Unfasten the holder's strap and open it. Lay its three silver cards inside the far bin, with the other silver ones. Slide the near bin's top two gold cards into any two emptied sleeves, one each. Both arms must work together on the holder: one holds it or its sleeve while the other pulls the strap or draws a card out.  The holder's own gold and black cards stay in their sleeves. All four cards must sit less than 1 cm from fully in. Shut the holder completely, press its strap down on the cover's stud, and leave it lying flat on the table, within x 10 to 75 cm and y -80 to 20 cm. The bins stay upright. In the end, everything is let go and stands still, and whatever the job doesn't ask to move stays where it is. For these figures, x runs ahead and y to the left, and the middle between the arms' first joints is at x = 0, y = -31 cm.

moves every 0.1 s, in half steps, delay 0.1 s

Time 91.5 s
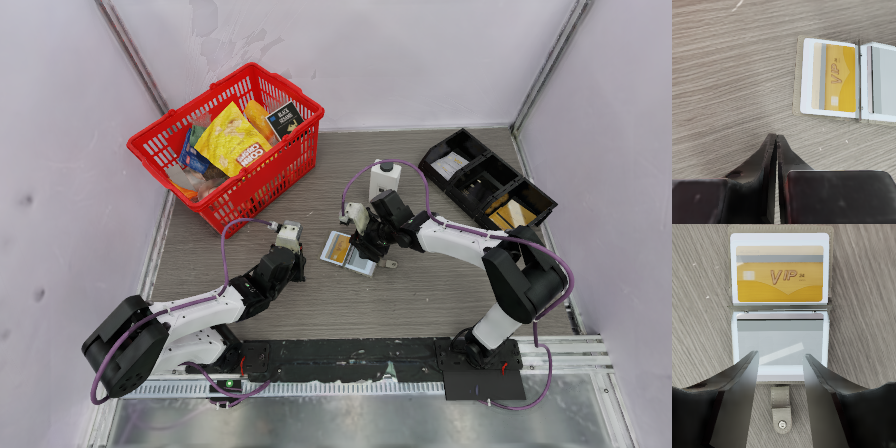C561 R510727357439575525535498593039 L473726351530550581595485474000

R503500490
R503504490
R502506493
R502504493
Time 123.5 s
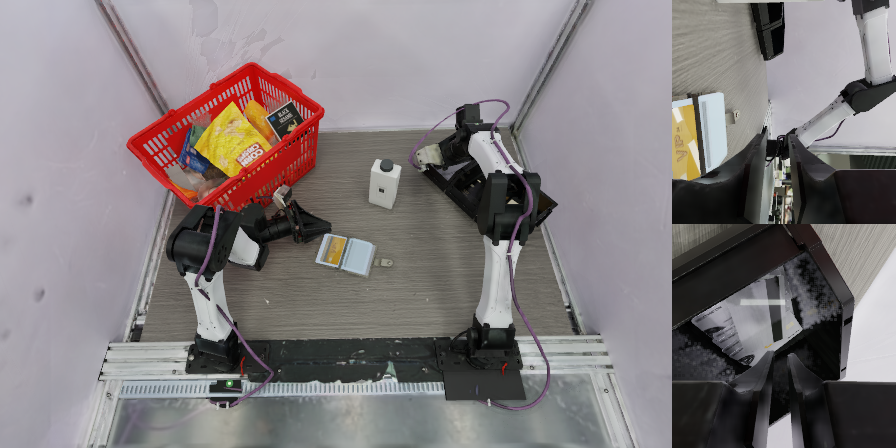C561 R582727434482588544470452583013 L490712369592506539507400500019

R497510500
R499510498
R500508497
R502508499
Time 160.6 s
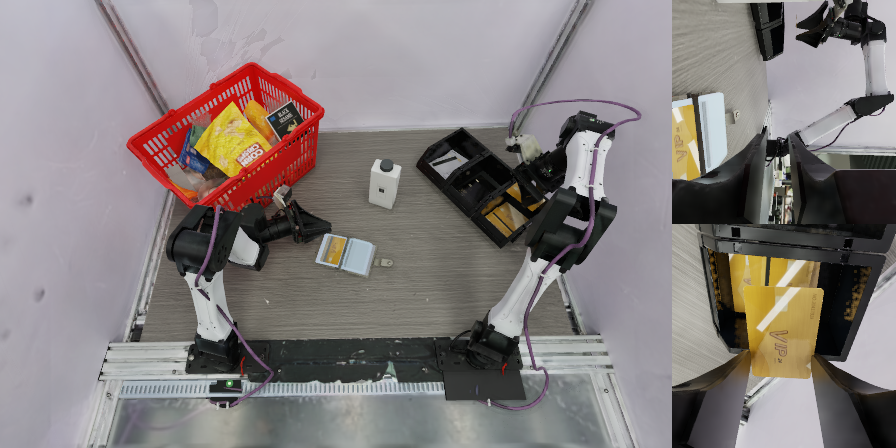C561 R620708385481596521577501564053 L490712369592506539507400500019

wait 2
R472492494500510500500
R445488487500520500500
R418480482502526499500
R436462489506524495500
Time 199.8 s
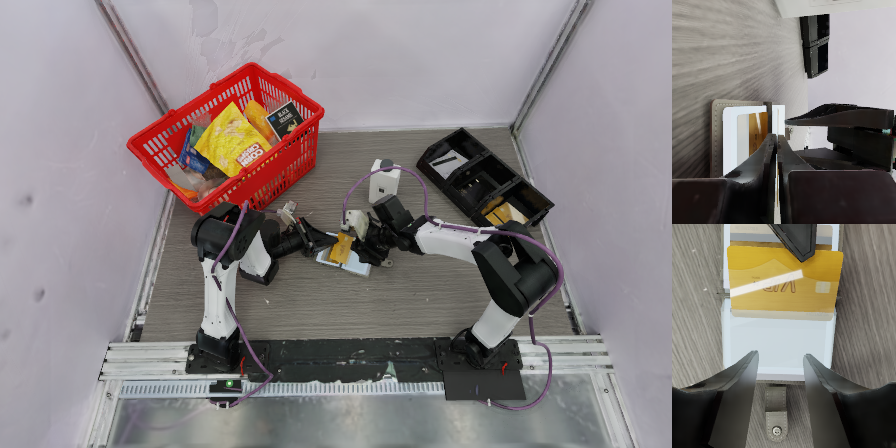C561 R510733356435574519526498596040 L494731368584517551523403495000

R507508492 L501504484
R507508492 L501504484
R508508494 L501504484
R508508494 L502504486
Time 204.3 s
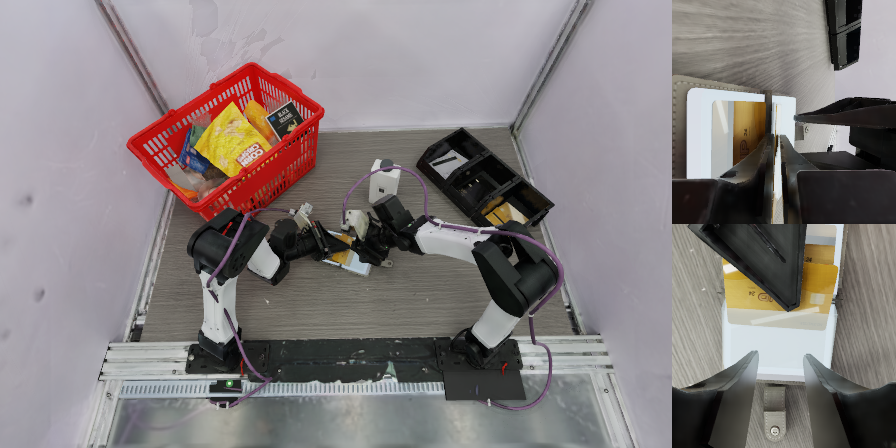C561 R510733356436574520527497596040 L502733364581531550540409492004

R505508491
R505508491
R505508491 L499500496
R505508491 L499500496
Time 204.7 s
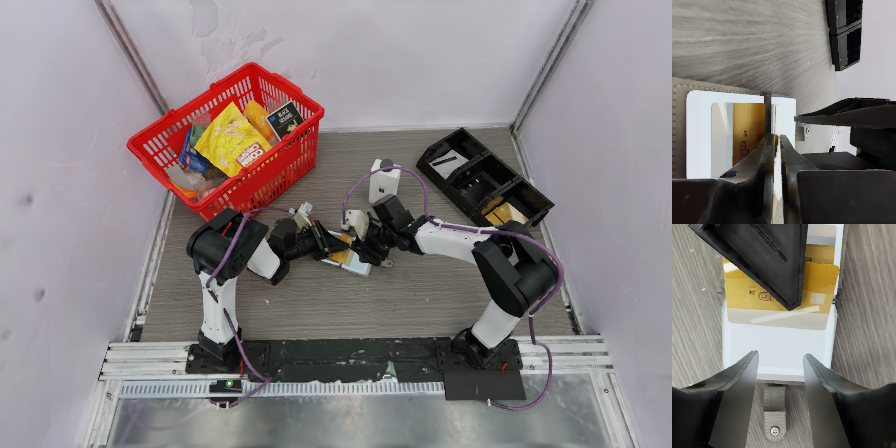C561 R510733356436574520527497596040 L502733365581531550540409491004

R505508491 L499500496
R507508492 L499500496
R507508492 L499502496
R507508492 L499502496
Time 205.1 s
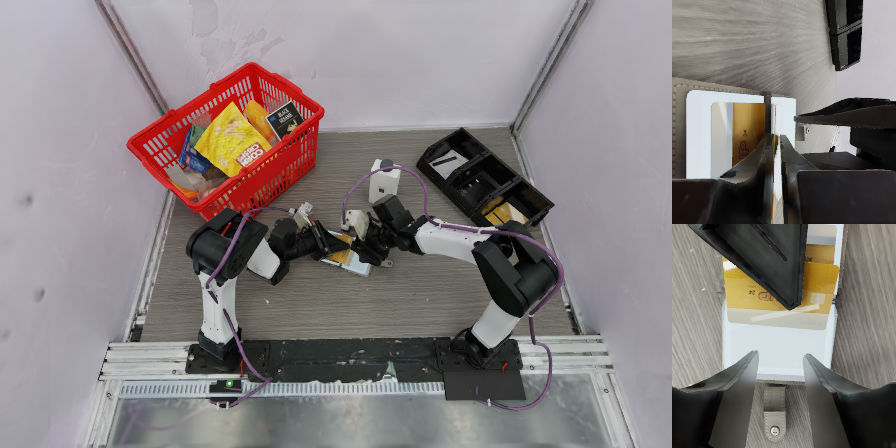C561 R510733356436574520527497596040 L501733365581531550540409491004

R505508491 L500502497
R505508491 L499502496
R505508491
R505508491
R505508491
R505508491
R507508492
R507508492 L495500496
R507508492 L489500499
R505508491 L484500499
R505508491 L480500500
R505508491 L477502500
R505508491 L476506501
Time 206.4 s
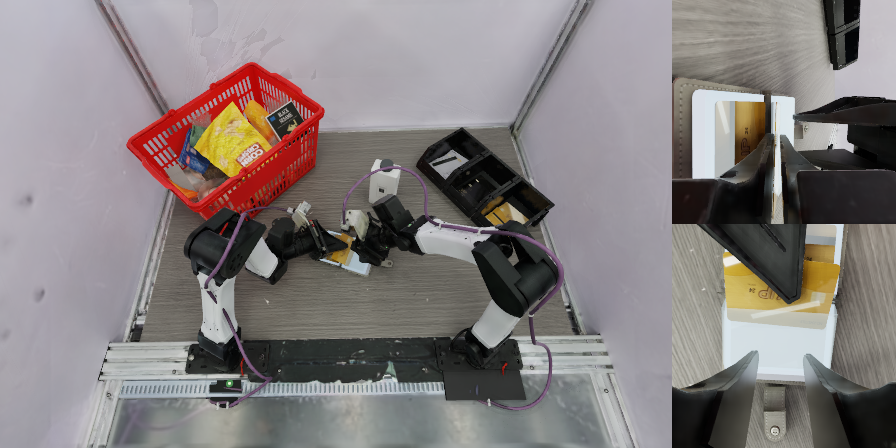C561 R510733356436574520527497596040 L500732365582530549539408491004

R505508491 L474508500
R505508491 L474510500
R507508492 L476512498
R507508492 L476512498
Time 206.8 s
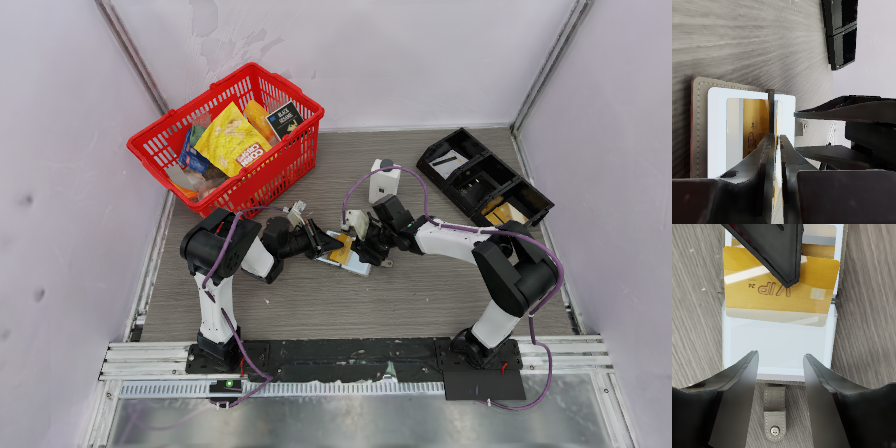C561 R510733356436574520527497596040 L497731365582529549538408491004

R507508492 L482512499
R505508491 L486512498
R505508491 L492510499
R505508491 L493512498
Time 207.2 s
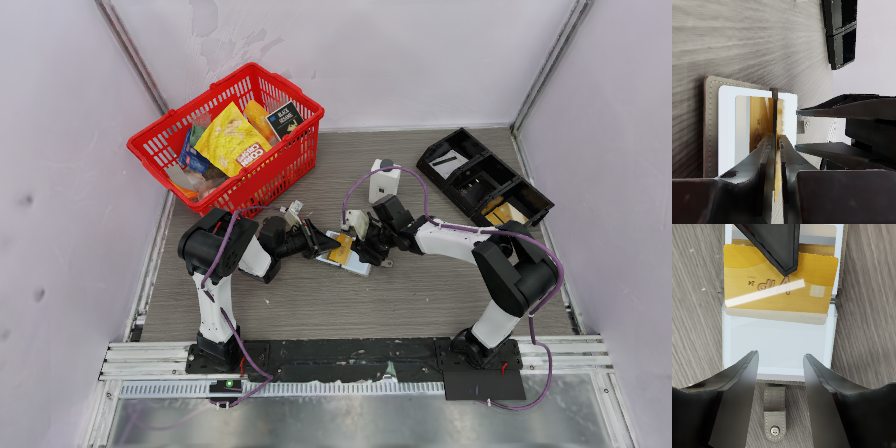C561 R510733356436574520527497596040 L495731365582529549538408491004

R505508491 L493512498
R505508491 L493510498
R505508491 L494510499
R507508492 L496508501
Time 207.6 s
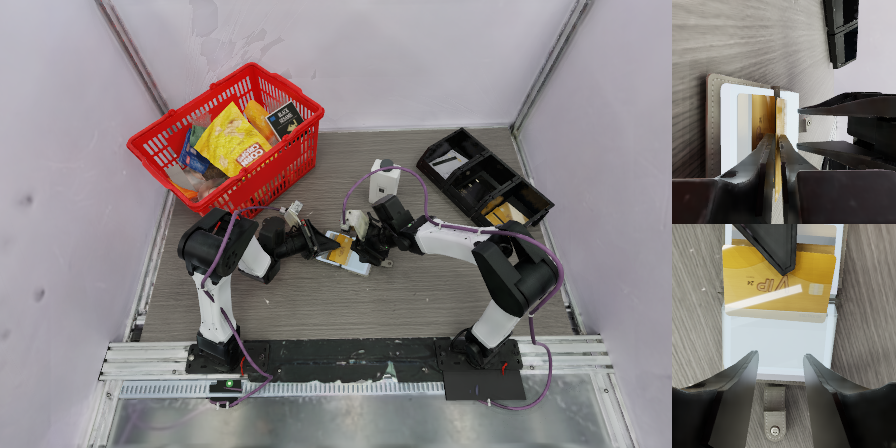C561 R510733356436574520527497596040 L495732365582530549539408490004

R507508492 L498506501
R507508492 L498506501
R505508491 L498506501
R505508491 L498506501
R505508491 L498506501
R505508491 L498506501
R505508491 L498504501
R505508491 L498506501
R505508491 L498504501
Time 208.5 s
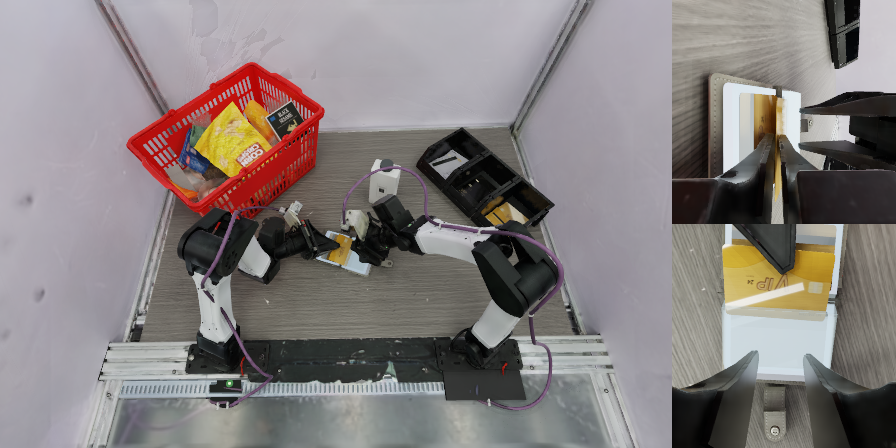C561 R510733356436574520527497596040 L495732365582530549539409490004

R505508491
R507508492
R507508492 L502504499500498497500
R507508492 L504504499
R505508491 L506506498502498493500
R505508491 L508506497501498492500
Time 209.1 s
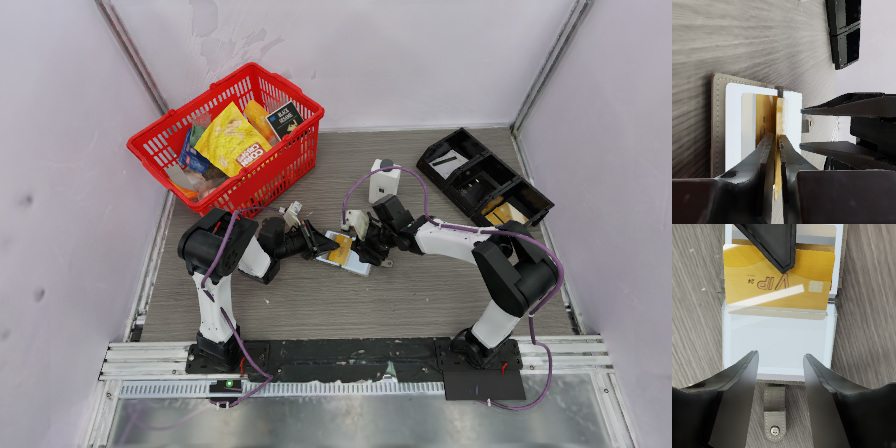C561 R510733356436574520527497596040 L494732365581530550540409490004

R505508491 L512506493501498492500
R505508491 L515506491499498493500
R505508491 L520504490
R505508491 L523504490
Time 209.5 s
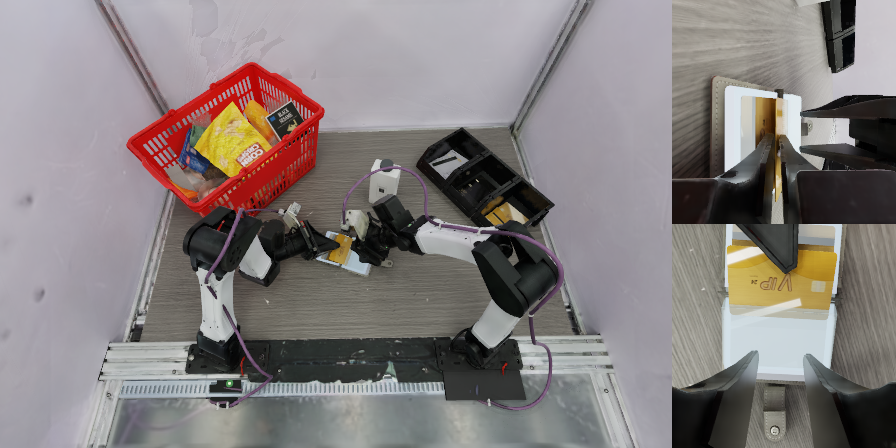C561 R510733356436574520527497596040 L495733366581527552537408490004

R505508491 L526504488
R505508491 L527506486
R505508491 L520506490
R505508491 L515506491
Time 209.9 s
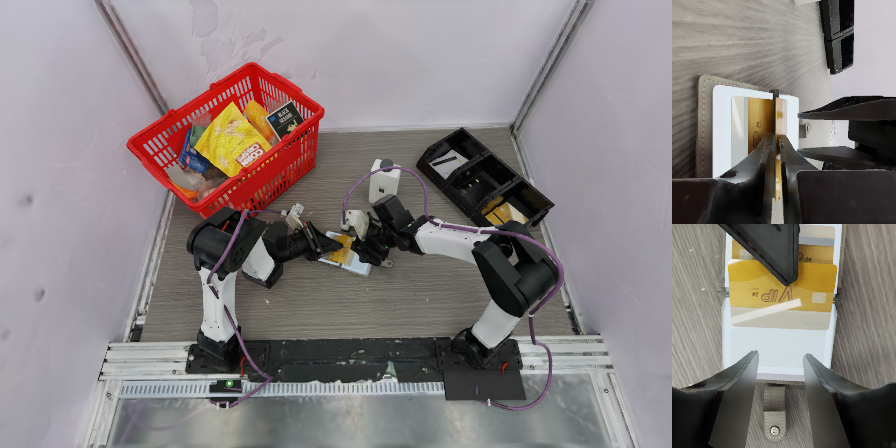C561 R510733356436574520527497596040 L497733365581527552537408490004

R507508492 L511504494
R507508492 L511504494
R505508491 L511504494
R505508491 L509504493
R505508491 L508504494
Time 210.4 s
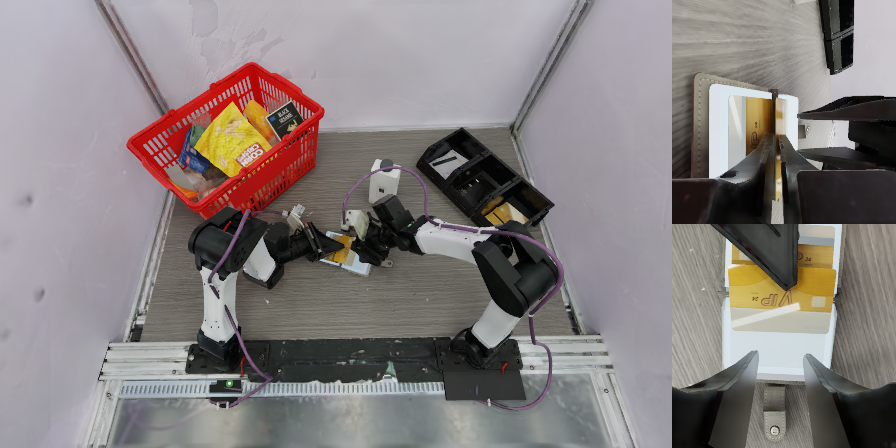C561 R510733356436574520527497596040 L498733365581526552536407490004

R507508492 L506504495
R505508491 L505504496
R505508491 L503504498
R505508491
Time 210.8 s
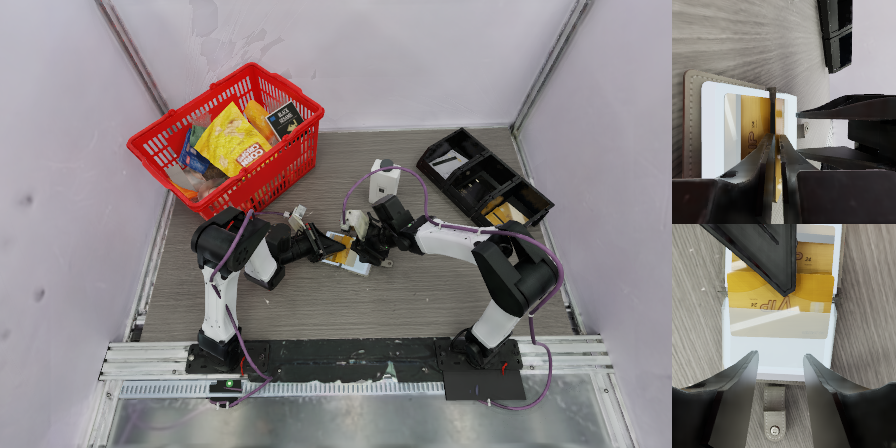C561 R510733356436574520527497596040 L499733364582526552535407490004

R505508491
R505508491
R505508491 L502502499
R505508491 L506500498
R505508491 L510500497
R505508491 L512500496
R505508491 L509500498
R505508491 L506498501
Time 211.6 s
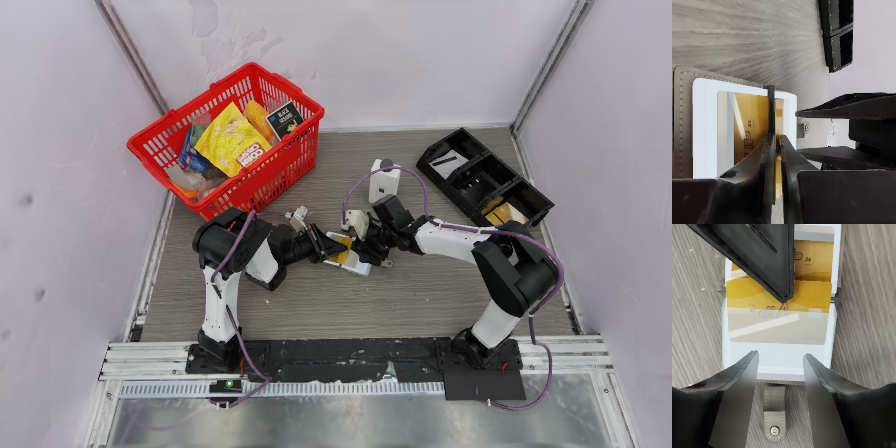C561 R510733356436574520527497596040 L500733364581526552536407490004

R505508491 L504498499
R505508491
R505508491 L503496500500502500505
R505508491 L503496500500502500505
R505508491 L494494502500502500505
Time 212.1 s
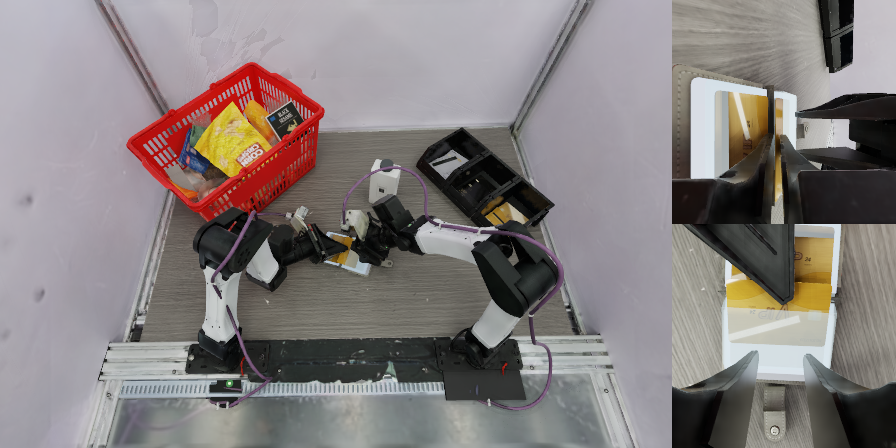C561 R510733356436574520527497596040 L500733363581526552536407490006

R505508491 L488492504
R505508491 L481490507
R505508491 L478488507
R507508492 L471488508500504503500
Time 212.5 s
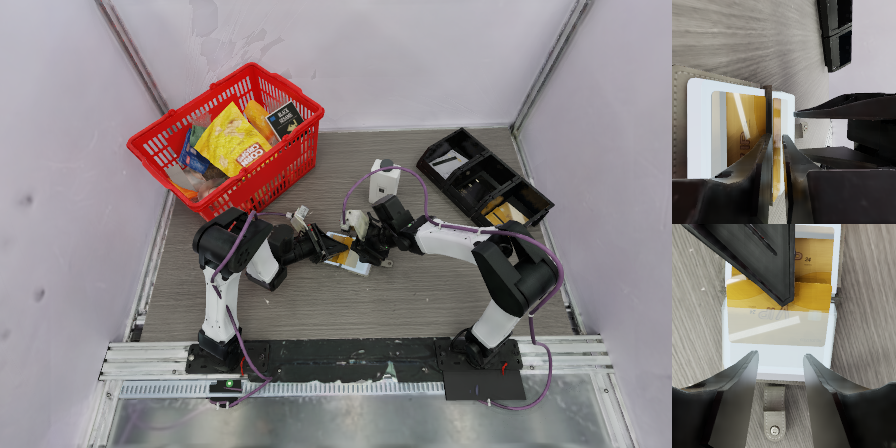C561 R510733356436574520527497596040 L500733363582526552535407491008

R507508492 L467486510501504504500
R505508491 L473486511502504506500
R505508491 L475486510505508509500
R505508491 L479486509504512512500
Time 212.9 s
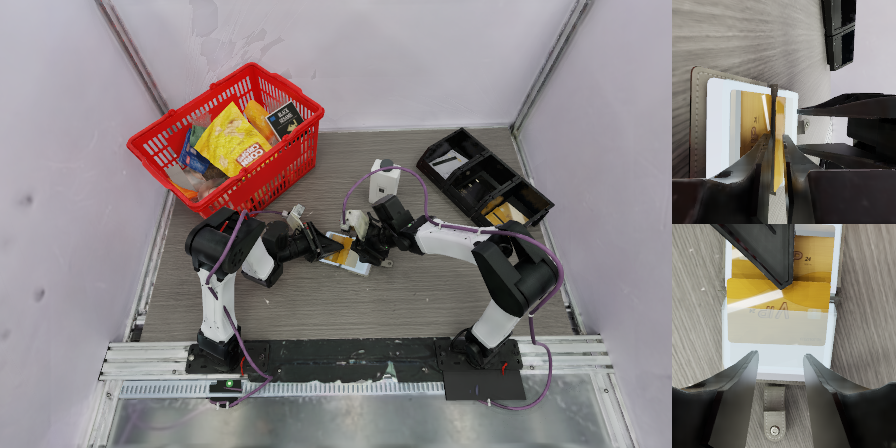C561 R510733356436574520527497596040 L497733364582528550537407493008

R505508491 L476486511504516515500
R505508491 L480488510504512512500
R505508491 L485490507503510508500
R505508491 L493492501504506502491
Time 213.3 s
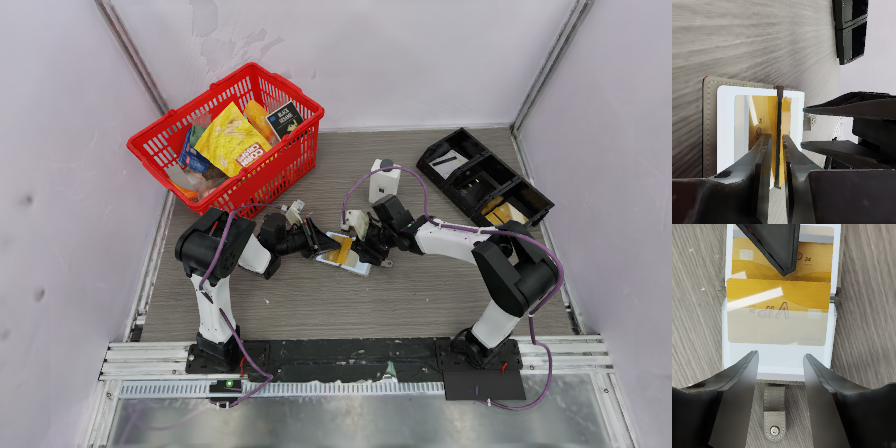C561 R510733356436574520527497596040 L495733365582534545542410491009

R505508491 L494494499506504501491
R505508491 L496490501504504499500
R505508491 L497488502506504498500
R505508491 L497486502506504498500
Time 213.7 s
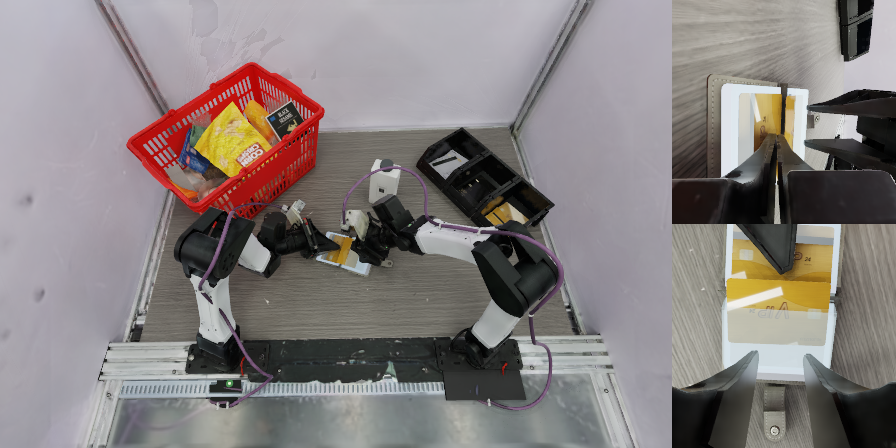C561 R510733356436574520527497596040 L494734365582536544543410492000

R505508491 L495486504508504497500
R505508491 L495486504508504497500
R505506491 L495486504508502497500
R505508491 L496486505506500498500
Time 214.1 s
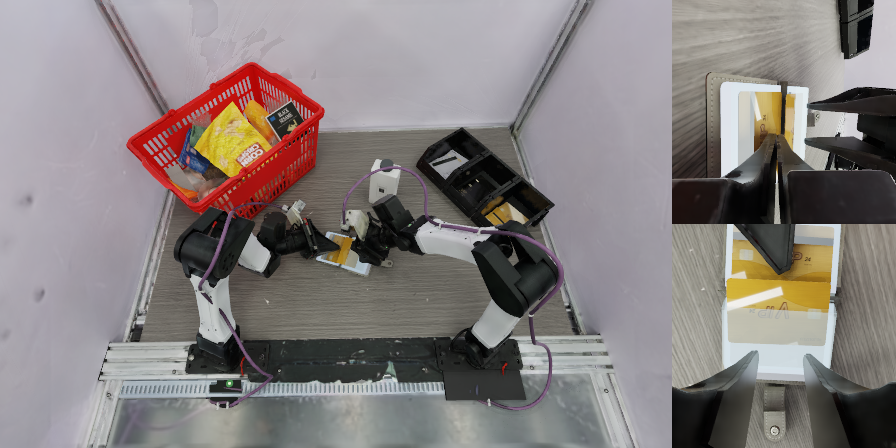C561 R510733356436574520527497596040 L494734365583535543543410491000

R505508491 L498488504
R505508491 L501488504
R505508491 L501488504
R505508491 L501488504
R505508491 L501488504
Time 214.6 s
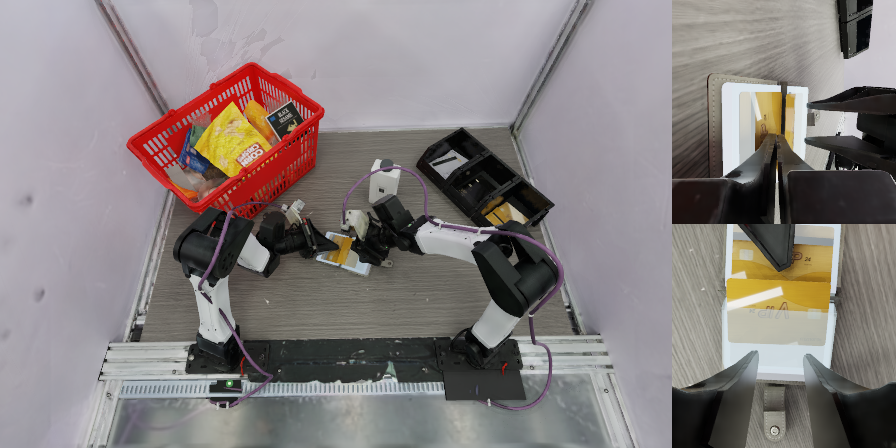C561 R510733356436574520527497596040 L494733365583535544543410490000

R505508491 L500490503
R505508491 L498496501
R505508491
R505508491 L499504498
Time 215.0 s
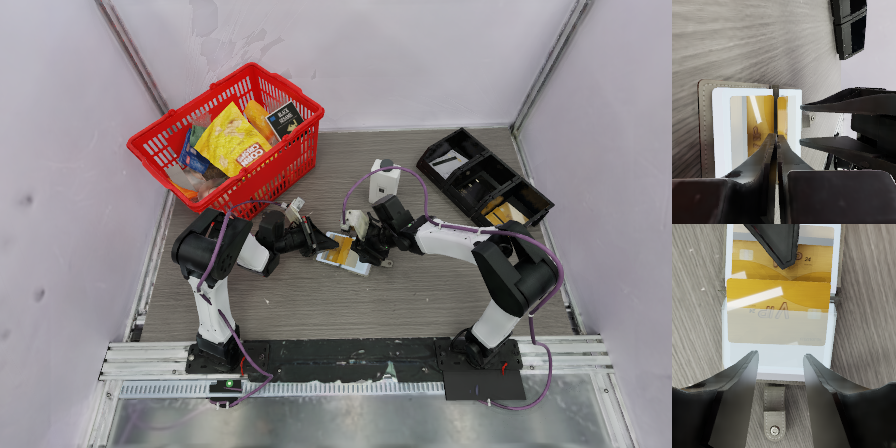C561 R510733356436574520527497596040 L494731365583533544542410488000

R505508491 L500506497
R505508491 L500504497
R505508491 L500504497
R505508491 L500504497
R507508492 L500504497
R507508492 L500504497
R505508491 L500504497
R505508491 L500504497
R505508491 L499504498
R505506491 L499504498
R505508491
R505508491 L505506496
R505508491 L514508495
R505508491 L518510494
R505508491 L521508494
R505508491 L522510493
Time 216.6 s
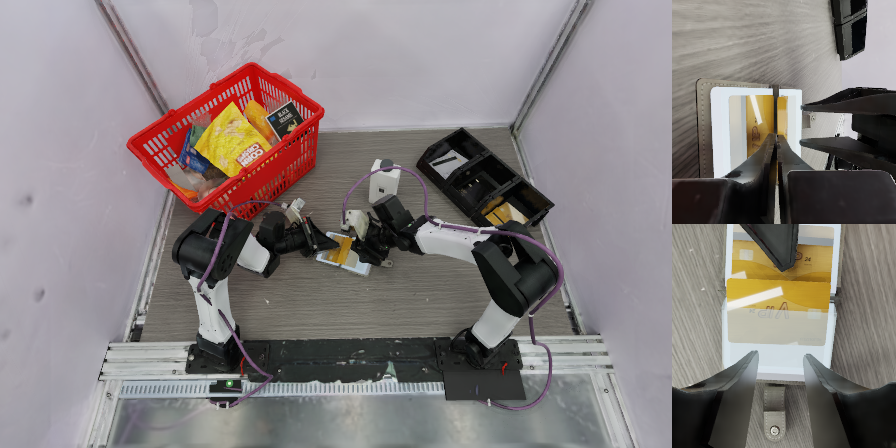C561 R510733356436574520527497596040 L495731365583533545542410487000

R505508491 L521512494
R505508491 L513514497
R505508491 L513514497
R505508491 L513514497
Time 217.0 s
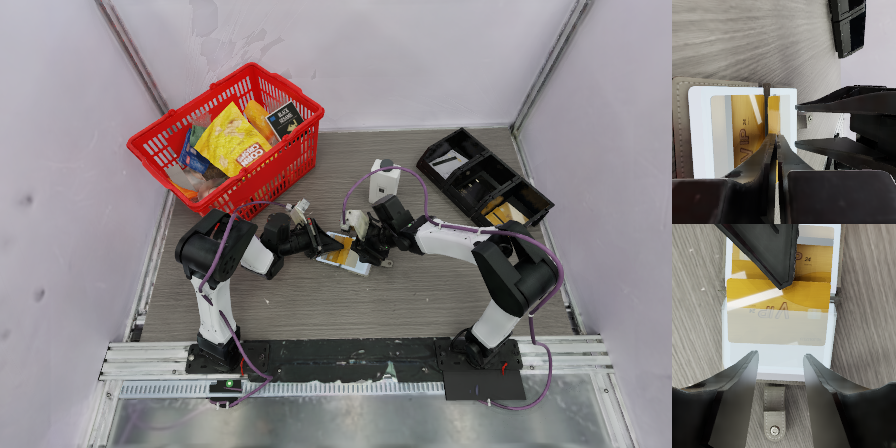C561 R510733356436574520527497596040 L498731364583533545542410487000

R505508491 L516514495
R505508491 L519514495
R505508491 L513514497
R505508491 L508512501
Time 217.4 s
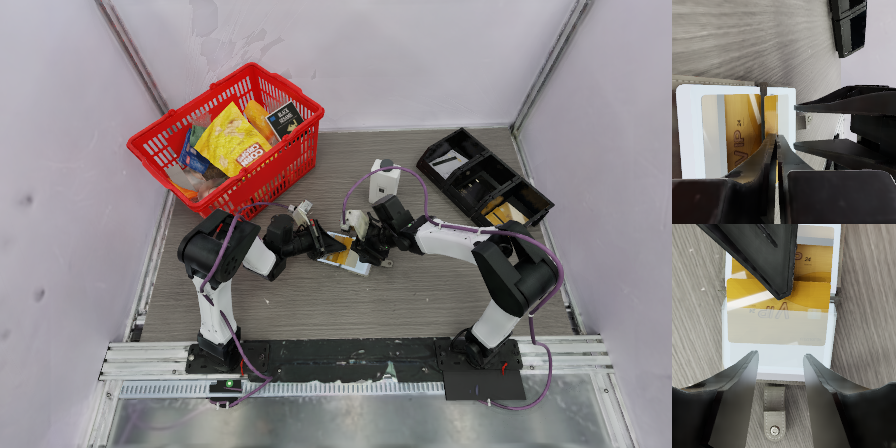C561 R510733356436574520527497596040 L500732363583533544542410487000

R505508491 L505510504
R505508491 L504510502
R505508491 L504510502
R505508491 L504510502
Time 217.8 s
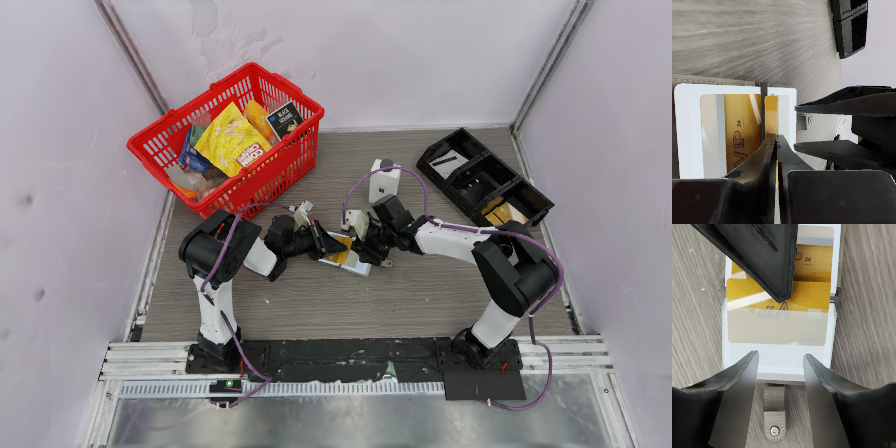C561 R510733356436574520527497596040 L500732363583533545542410487000

R505508491 L504508502
R505508491 L504504502
R505508491 L502500503
R505508491
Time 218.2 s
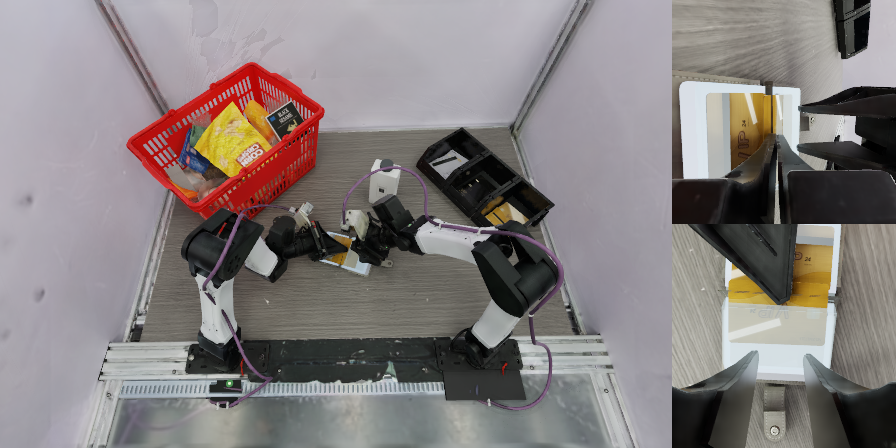C561 R510733356436574520527497596040 L500733363583534545543410489000

R507508492
R507508492
R505508491
R505508491
R505508491 L494490505499500496514
R505508491 L488480507498500491505
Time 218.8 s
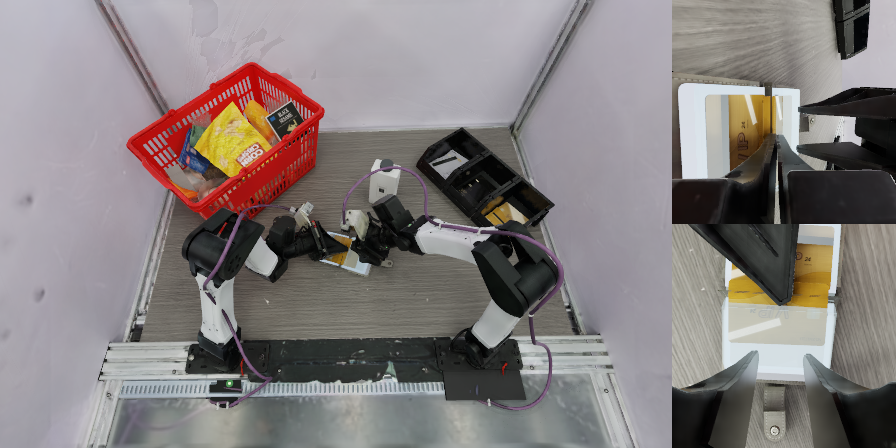C561 R510733356436574520527497596040 L500733363583533545542410489000

R505508491 L481480507497502492508
R505508491 L474488505
R505508491 L472488506498502497506
R505508491 L477488503
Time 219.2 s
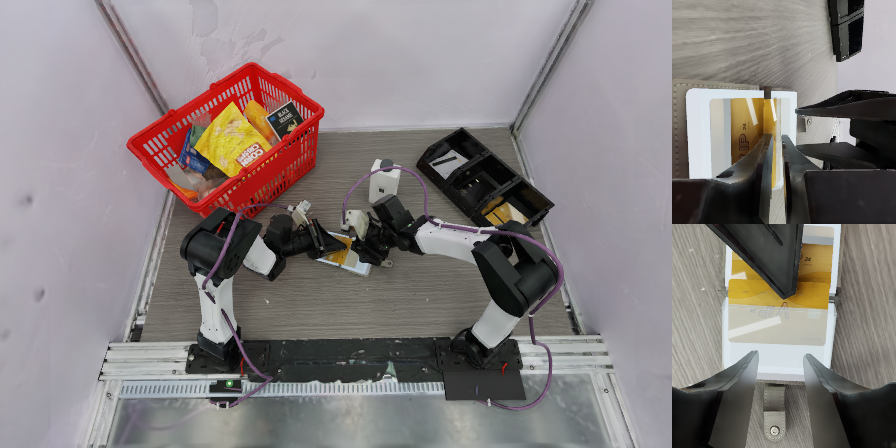C561 R510733356436574520527497596040 L498732365583532545540409490007

R505508491 L483492498
R505508491 L485496497
R505508491 L485500497
R505508491 L488500497
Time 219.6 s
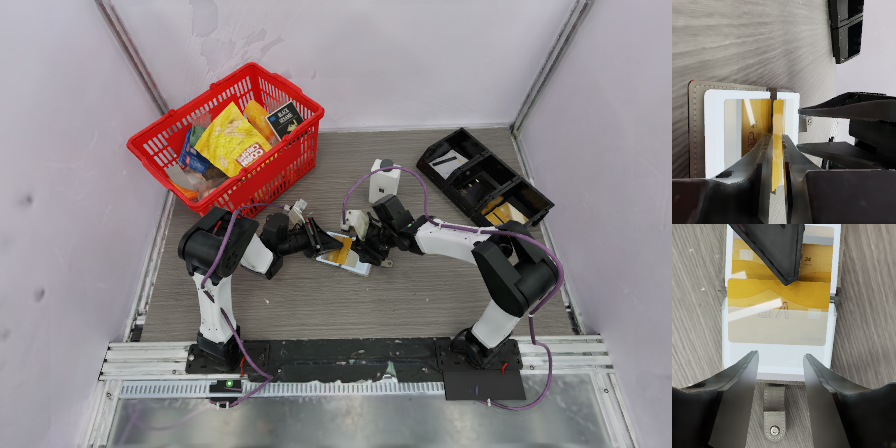C561 R510733356436574520527497596040 L496732365583532545540409491007

R505508491 L489500496
R505508491 L492500493
R505508491 L494500495
R505508491 L494500495
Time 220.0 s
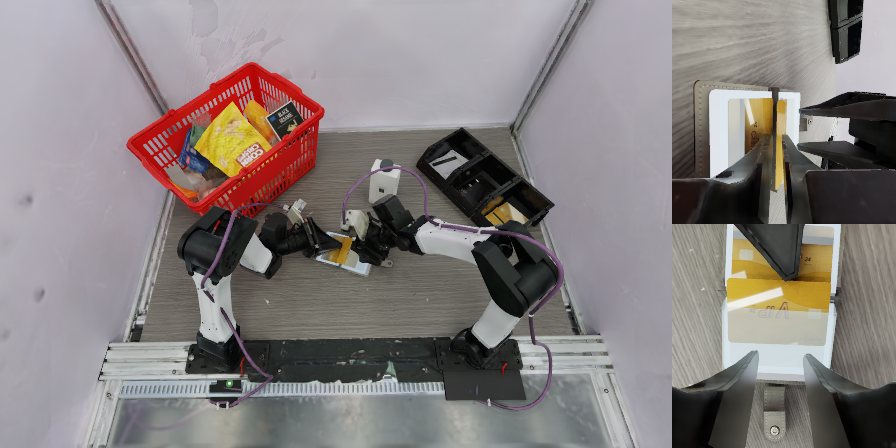C561 R510733356436574520527497596040 L496732365583532545540409491007

R505508491 L494500495
R505508491 L494498495
R505508491 L496498495
R505508491 L498500494
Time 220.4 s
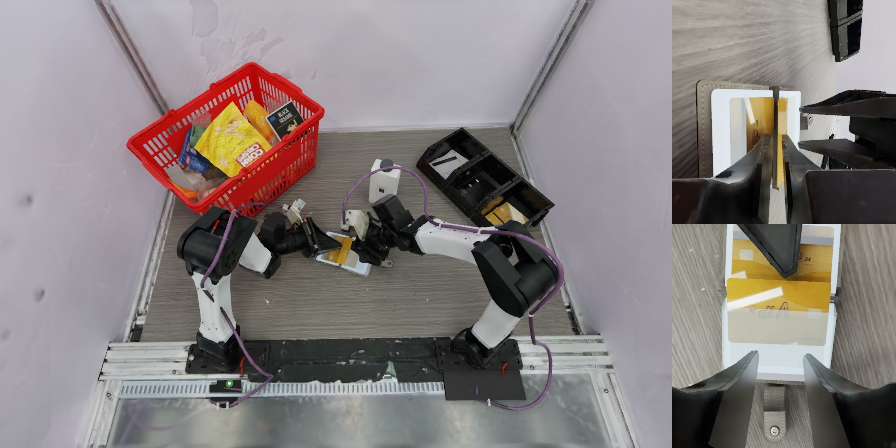C561 R510733356436574520527497596040 L495732365584531544539409490007

R505508491 L499500496
R505508491
R505508491
R505508491
